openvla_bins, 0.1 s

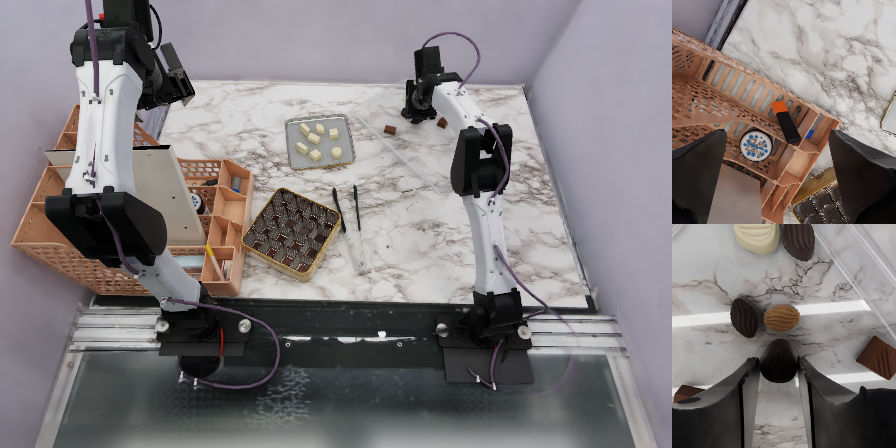R 233 -317 1093, 2 -17 99, 100 3 -1, 29. L -354 -238 750, -33 -12 94, 87 -44 25, 86. Camera 839, 0 -48 -88

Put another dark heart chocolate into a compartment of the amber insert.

120 136 118 125 129 133 0 128 128 128 128 128 128 253
